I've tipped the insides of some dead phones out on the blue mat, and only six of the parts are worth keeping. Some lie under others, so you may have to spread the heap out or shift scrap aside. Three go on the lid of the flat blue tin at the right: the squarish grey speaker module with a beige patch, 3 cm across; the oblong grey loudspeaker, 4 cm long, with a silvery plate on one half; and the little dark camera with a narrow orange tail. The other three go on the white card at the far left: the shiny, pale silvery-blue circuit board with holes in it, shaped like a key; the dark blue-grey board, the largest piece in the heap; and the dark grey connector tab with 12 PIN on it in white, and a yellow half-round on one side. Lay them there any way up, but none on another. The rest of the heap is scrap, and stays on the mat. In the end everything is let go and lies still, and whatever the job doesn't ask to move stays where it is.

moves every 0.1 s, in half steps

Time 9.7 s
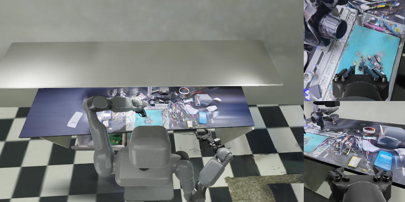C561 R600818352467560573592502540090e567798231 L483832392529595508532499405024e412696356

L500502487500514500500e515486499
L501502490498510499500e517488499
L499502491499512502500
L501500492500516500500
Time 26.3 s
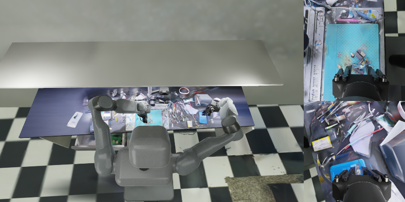C561 R621834397470595508533503594021e615710320 L485837381520598498501498400044e419698358

hold
L502502494
L501502496
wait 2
R500496500 L499498497
R500492500 L496494499
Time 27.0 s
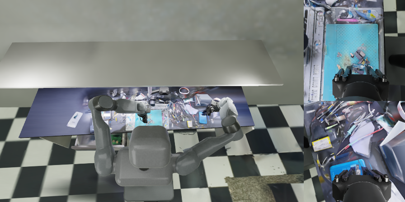C561 R620833397469595508533503594020e616710320 L485837381520598498501498400041e419697358

R504478499 L492490499
R510468495 L487488502
R521468492 L489484503
R526476491 L493484502
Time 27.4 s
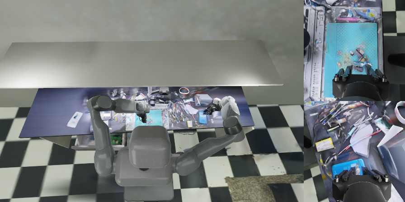C561 R622828396469595508533503594020e616708318 L483835381520598497501497400041e418695357

R526484490e511502478 L496486501
R521486492e511504480 L497488501e506482494
R516488495 L497490501e508482494
R511492497 L497494503
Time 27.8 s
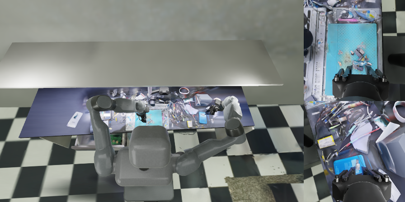C561 R626825395469595508533503594020e618709315 L482833381520598498501497400041e419693356

R507498498 L497492501
L500488500
L500486500
L500486500
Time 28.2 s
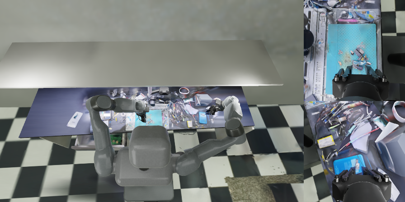C561 R626825395469595508533503594020e618708315 L482831381520598498500497400041e419692355

L499486502
L499488502
L499492502
L500496500
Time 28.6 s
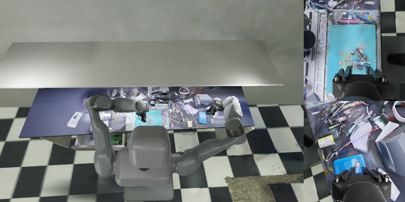C561 R626825395469595508533503594020e618709315 L482830381520598498500497400041e418691355

hold
hold
L501496503
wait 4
L500500500499486502480
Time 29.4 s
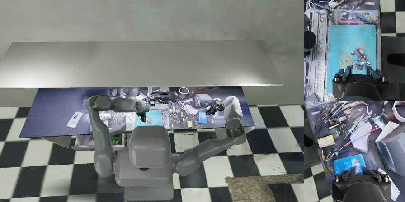C561 R626825395469595508533503594020e618709315 L482829381519598498503497400038e418691355

L500502500499472502480
L501504498500460500485
L502504494499452502500
L502504492499450502500e515494500
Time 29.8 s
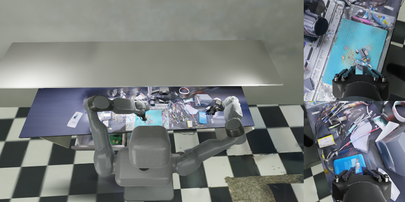C561 R626825395469595508533503594020e618709315 L483830380518598504534497406021e415692355

L505504491499450502500e523488499
L499504497499450504500
L501504496499450502500
L503506497499450502500
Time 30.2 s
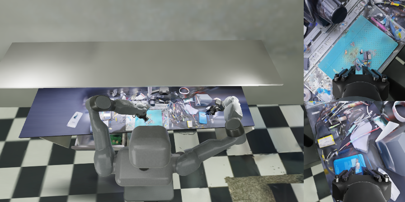C561 R626825395469595508533503594020e618709315 L483830379514599510568497426021e418692355

L504506493497450501500
L504506495499450502500e484532512
L503506497499450502500e469548513
L507506492496456499500
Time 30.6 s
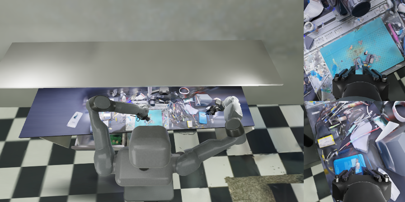C561 R626825395469595508533503594020e618709315 L484831378509599513590498456021e415698357

L506502496498462499500
L502502501500470500500e433600512
L506504494497476497500e434608508
L510502495497488497500
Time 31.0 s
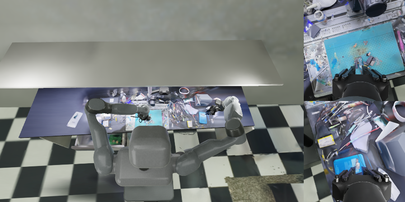C561 R626825395469595508533503594020e618709315 L484831378506599513597498474021e406712358

L507502498
hold
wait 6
L504506514
L506512527
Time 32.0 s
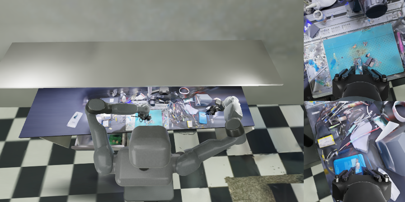C561 R626825395469595508533503594020e618709315 L485832379506599513597497475021e405715359

L509520526e494556504
L505524518e487570502
L507524504
L505516504
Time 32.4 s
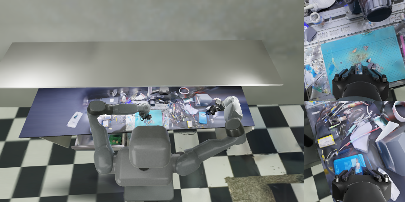C561 R626825395469595508533503594020e618709315 L486836383506599513597498475021e404724359

L502510501e492538498
L503508499e489542496
L503504497500498500487
L504500499500498500487
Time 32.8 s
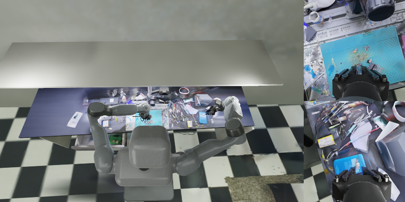C561 R626825395469595508533503594020e618709315 L485837383505599513597498476016e403729359

L505500497500500500491
L505500497500500500494
L503500497500500500494
L503500499501500498494
